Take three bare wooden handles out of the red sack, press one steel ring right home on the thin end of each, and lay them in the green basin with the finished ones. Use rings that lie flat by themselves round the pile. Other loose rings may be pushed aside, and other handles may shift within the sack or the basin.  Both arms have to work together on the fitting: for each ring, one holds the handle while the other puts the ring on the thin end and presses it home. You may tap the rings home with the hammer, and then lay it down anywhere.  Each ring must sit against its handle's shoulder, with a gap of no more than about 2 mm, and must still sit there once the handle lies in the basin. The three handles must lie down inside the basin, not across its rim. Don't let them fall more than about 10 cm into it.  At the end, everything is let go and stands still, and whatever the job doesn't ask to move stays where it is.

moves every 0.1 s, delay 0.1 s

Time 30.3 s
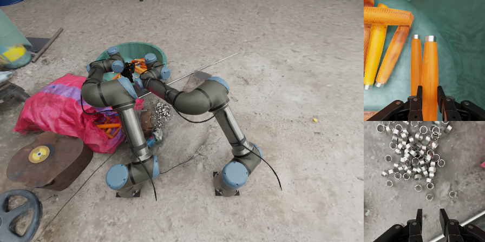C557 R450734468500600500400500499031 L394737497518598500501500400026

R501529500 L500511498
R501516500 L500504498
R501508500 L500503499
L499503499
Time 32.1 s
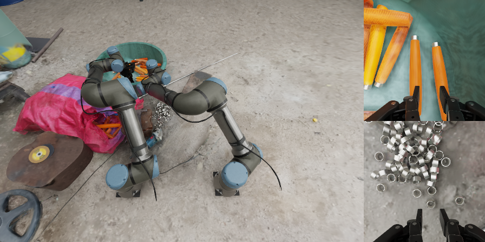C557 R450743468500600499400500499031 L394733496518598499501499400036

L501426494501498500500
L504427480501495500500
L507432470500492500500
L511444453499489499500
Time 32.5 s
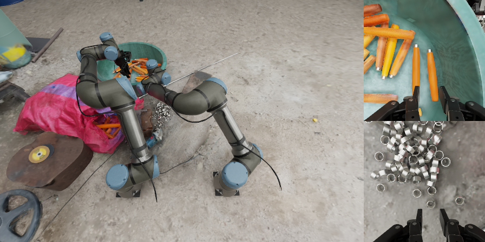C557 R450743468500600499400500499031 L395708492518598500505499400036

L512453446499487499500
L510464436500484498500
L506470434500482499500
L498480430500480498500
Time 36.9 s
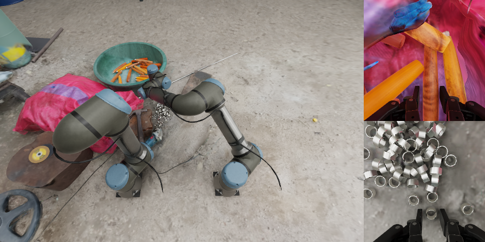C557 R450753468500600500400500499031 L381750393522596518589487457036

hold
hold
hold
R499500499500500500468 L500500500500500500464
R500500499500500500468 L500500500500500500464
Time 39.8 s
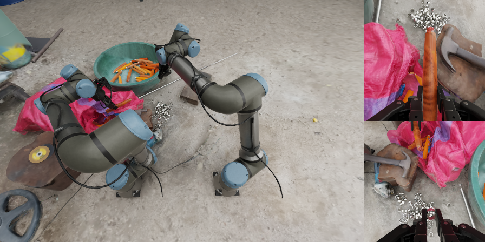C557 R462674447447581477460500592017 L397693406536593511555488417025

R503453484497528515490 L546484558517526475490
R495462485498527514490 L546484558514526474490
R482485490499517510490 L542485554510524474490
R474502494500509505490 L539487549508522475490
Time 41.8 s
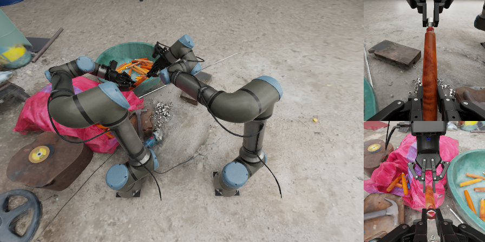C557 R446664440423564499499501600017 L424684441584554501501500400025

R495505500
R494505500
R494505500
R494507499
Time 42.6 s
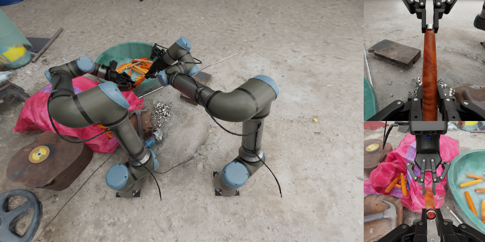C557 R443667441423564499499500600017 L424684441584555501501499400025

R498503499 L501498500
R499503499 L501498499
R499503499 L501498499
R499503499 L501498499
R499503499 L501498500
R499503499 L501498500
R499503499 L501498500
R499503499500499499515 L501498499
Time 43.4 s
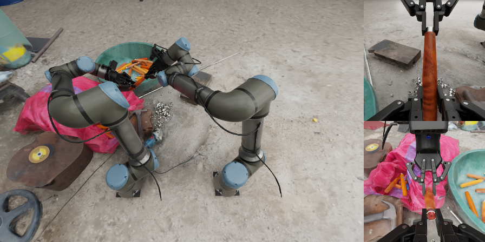C557 R442667441423563499499500600017 L424684441584555501501499400025

R499503499500499499515 L501498499
R507496499500499499515 L501498500
R516487499500500500507
R530476499 L493499508501500505490
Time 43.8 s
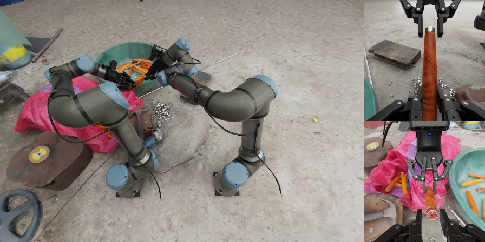C557 R443668440423564498498501600032 L424684441584554501501499400025

R538471499500500499500 L486499516502499510490
R550471500500500495500 L472499531503498518490
R556471500501500492500 L465500539503498521490
R564473500501500489500 L459503550504498525490
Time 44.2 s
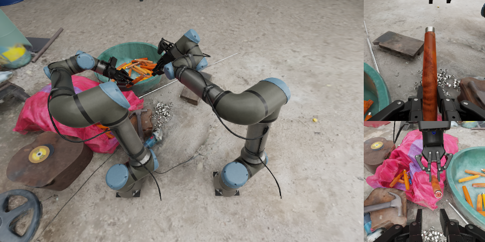C557 R458659441426567498498501600032 L417683448575566504503502400025

R567475499500500487500 L458506555505498525490
R562478499500500488500 L461512560505498523490
R556480499501500489500 L464515561504499519490
R541485499501500492500 L472522562503499514490
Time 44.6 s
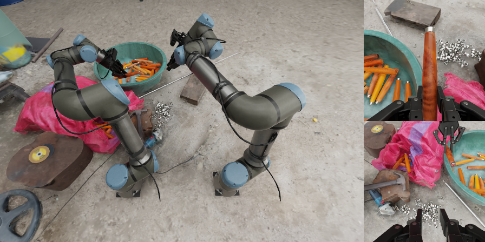C557 R481651441437578498498501600032 L402686468551585509503509400025

R532487499500500494500 L475525563502500512490
R515493499 L479530563502500509490
R507495500 L480531563502500509490
L483538556502499507490
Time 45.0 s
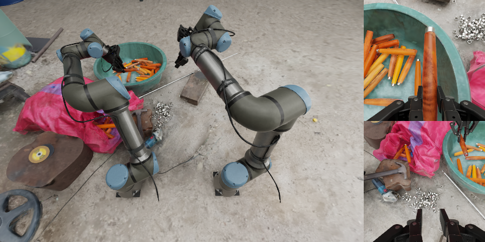C557 R491647441442582498499501600032 L392694490538592512502512401025

L485544550501500506490
L488552535501500504490
L491556527500500504490
L495559513
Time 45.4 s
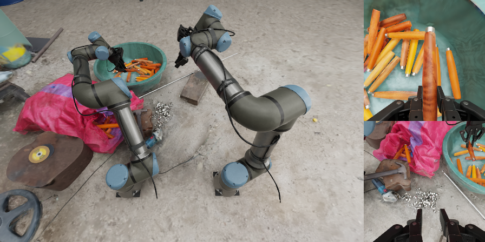C557 R491647441442582498499501600032 L387710507531594514501514401025

L498560507
L499557500
L500556500
L500544499
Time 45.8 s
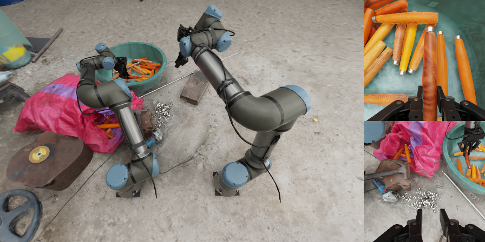C557 R491647441442582499498501600032 L386730510530595513501514401025

L500535499
L500518499
L500510499
L500503500
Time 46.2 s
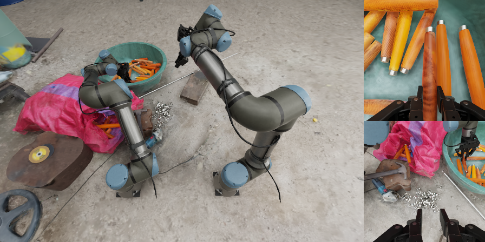C557 R491647441442582499498501600032 L386741509530595513501514401025

L500503500
L500503500
hold
hold
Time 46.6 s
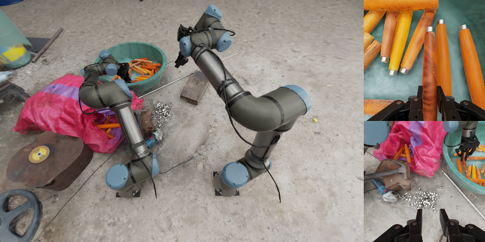C557 R491647441442582499498501600032 L386741509530595513501513401025

hold
hold
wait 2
L500500500501500500514
L500499500501500500511
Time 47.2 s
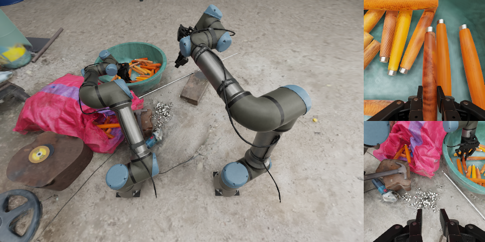C557 R491647441442582499498501600032 L386742509530595513501513401025

L500488499500500500511
L499475500
L499457499
L500446498
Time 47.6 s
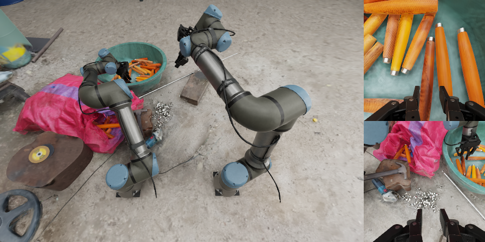C557 R491647441442582499498501600032 L386737509530595513501513401036

L502434491
L504431486
L506431476
L507433471
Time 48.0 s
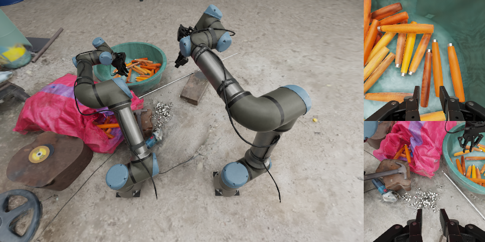C557 R491647441442582499498501600032 L387714506530595513501513401036

L508442467
L509450469
L506464475
L505472482
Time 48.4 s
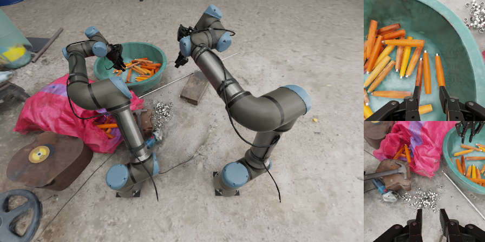C557 R491647441442582499498501600032 L391694495530595513501513401036

L501487491
L501494496
hold
hold
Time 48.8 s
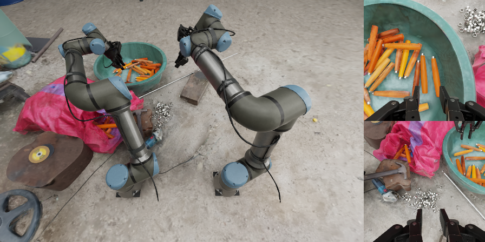C557 R491647441442582499498501600032 L392689492530595513501513401036

hold
hold
hold
hold
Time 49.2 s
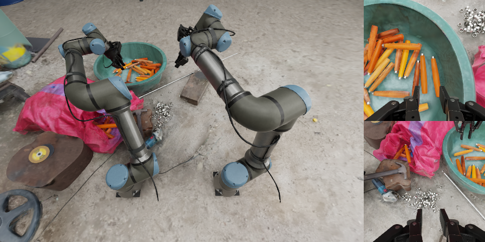C557 R491647441442582499498501600032 L392689491530595513501513401036

hold
hold
hold
hold
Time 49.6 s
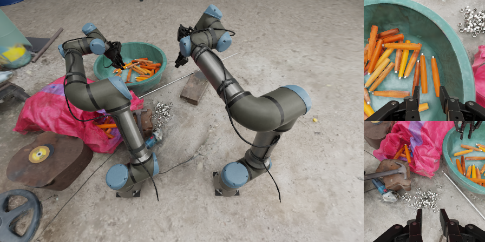C557 R491647441442582499498501600032 L392689491530595513501514401036

hold
hold
hold
hold
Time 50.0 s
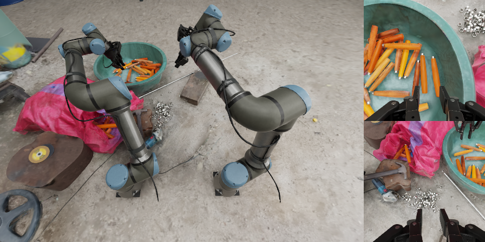C557 R491647441442582499498501600032 L392689491530595513501514401036

done
